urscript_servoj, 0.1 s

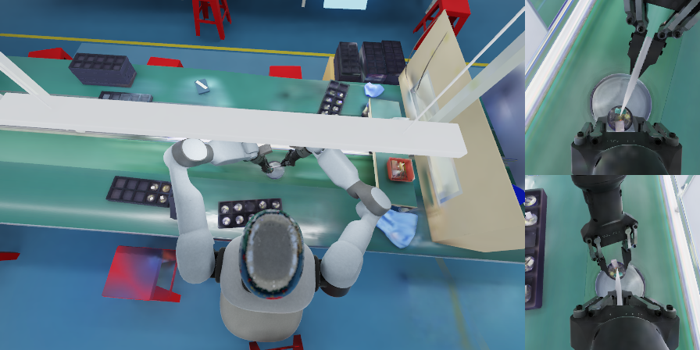R joints 4 57 -36 75 10 -33 -71, 549 -51 97, 0 46 -89, 100 -1 0, 9. L joints -45 -72 111 -80 -94 23 19, 548 12 38, 13 -36 -93, -94 -34 0, 41. Camera -34 18 1237, 41 2 -91, 8 -100 1
servoj([0.0748, 0.9962, -0.6338, 1.3127, 0.1674, -0.5752, -1.2426]) # right
rq_move(233) # right
servoj([-0.7793, -1.2636, 1.9433, -1.3956, -1.6362, 0.3948, 0.3271]) # left
rq_move(154) # left

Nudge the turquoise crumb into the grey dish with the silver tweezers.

servoj([0.0888, 0.9900, -0.6711, 1.3130, 0.1933, -0.5706, -1.2170]) # right
rq_move(255) # right
rq_move(186) # left
